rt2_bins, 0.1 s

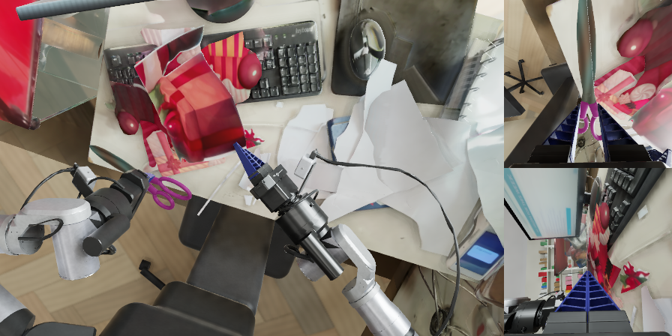R 349 54 81, 50 84 -20, -4 -21 -98, 2. L 189 221 67, -3 -5 -100, 98 -20 -2, 35. Camera 673 0 950, -38 1 -92, 31 -94 -14

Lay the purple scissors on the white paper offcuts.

0 128 129 127 127 129 129 255 128 127 130 128 130 125 255
